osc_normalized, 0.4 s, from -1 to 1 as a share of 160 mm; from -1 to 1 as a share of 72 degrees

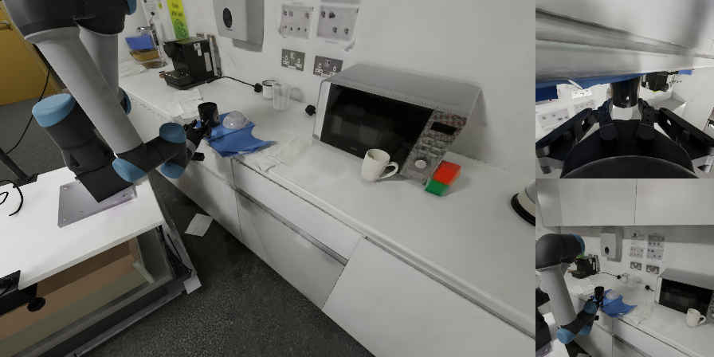R 403 -163 56, 84 53 10, -53 85 0, 50. Camera -41 -941 509, 55 48 -68, 66 -75 0

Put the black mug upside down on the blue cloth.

[-0.235, -0.144, 0.151, -0.004, 0.001, -0.003, -0.99]
